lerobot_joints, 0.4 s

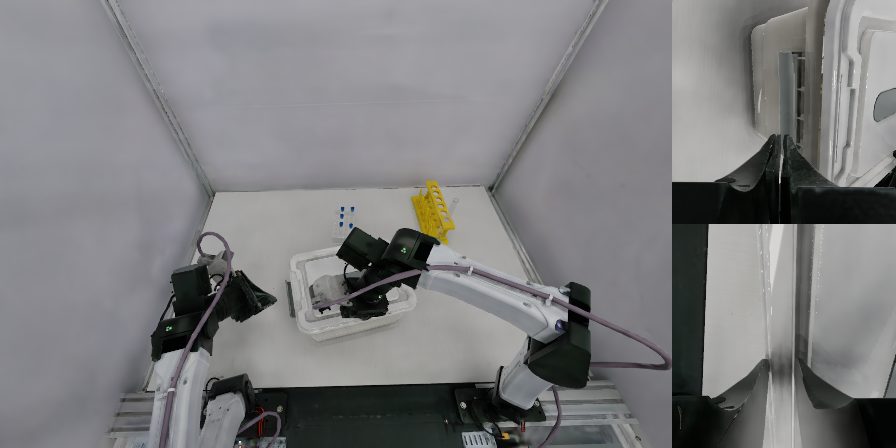R joints 59 101 99 -71 -16 -41, 163 20 187, -10 39 -92, 98 22 -1, 16. L joints 12 43 42 -45 33 -27, 212 242 178, 68 -41 -61, 16 -73 66, 0. Camera -76 73 802, 63 0 -77, -2 -100 -2
{"right_j1.pos": 59.0, "right_j2.pos": 101.1, "right_j3.pos": 99.1, "right_j4.pos": -71.0, "right_j5.pos": -16.5, "right_j6.pos": -40.8, "right_grip.pos": 19, "left_j1.pos": 12.1, "left_j2.pos": 43.4, "left_j3.pos": 41.6, "left_j4.pos": -44.8, "left_j5.pos": 33.3, "left_j6.pos": -27.1, "left_grip.pos": 0}

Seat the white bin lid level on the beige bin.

{"right_j1.pos": 58.3, "right_j2.pos": 101.1, "right_j3.pos": 98.2, "right_j4.pos": -70.0, "right_j5.pos": -16.7, "right_j6.pos": -40.9, "right_grip.pos": 0, "left_j1.pos": 12.1, "left_j2.pos": 43.4, "left_j3.pos": 41.6, "left_j4.pos": -44.8, "left_j5.pos": 33.3, "left_j6.pos": -27.1, "left_grip.pos": 0}
